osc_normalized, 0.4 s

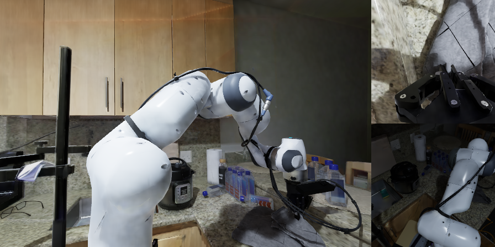R 712 -83 88, 8 -5 -100, -85 52 -9, 10. Camera -81 -309 480, 61 79 4, 79 -61 -2

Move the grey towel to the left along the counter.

[-0.099, 0.473, 0.122, 0.012, 0.027, -0.058, 1.00]
